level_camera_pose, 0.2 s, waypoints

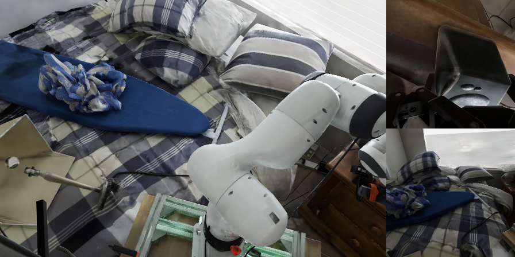R 702 1050 519, 18 88 43, -91 -2 41, 87. Camera 1067, -1 81 59, 100 1 0
R675763380518588543409498541087

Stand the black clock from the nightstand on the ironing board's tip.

R676763380518589541409499541087
